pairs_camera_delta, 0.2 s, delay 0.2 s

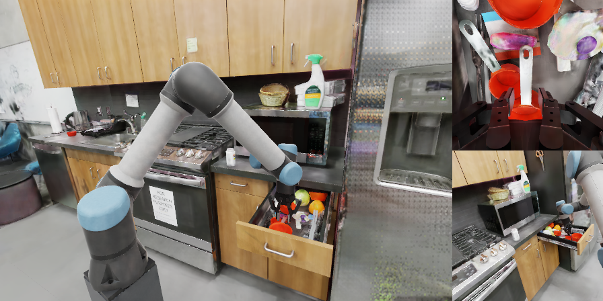R 238 276 905, -3 99 10, 92 6 -39, 33. Camera 483, -6 -95 -31

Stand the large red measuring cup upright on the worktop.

position x=-1 y=+7 z=+1 rotation rx=-0.1 ry=+0.0 rz=+0.4 grip=+1
